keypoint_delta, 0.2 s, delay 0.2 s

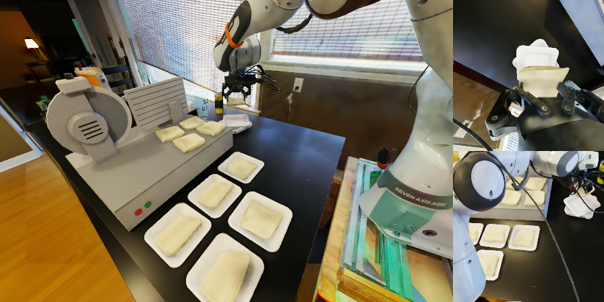R 38 314 861, -1 97 23, -100 0 -3, 83. Camera 473, -2 59 80, 100 4 0

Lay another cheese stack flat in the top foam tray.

R499521502496499500505499501
